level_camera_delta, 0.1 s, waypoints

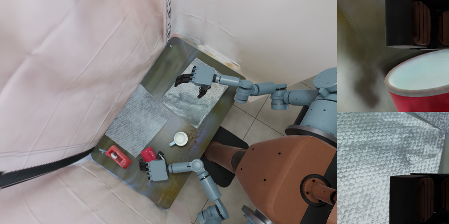R 132 898 252, 1 94 -35, 74 -24 -62, 127, tips -77 -48 122, -117 -191 103, -93 -205 98, -14 -82 62, 5 -92 52. L -93 1016 -148, 12 97 23, -84 22 -50, 106, tips -79 61 116, -101 179 109, -77 193 105, -12 82 61, 8 91 53. Camera 1059, 0 99 14, 100 0 0

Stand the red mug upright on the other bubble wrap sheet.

R500500500500500499503t500499500i501502501m500500500r500500500l500500500 L496499499500500501449t507506496i508483505m513471508l500500500
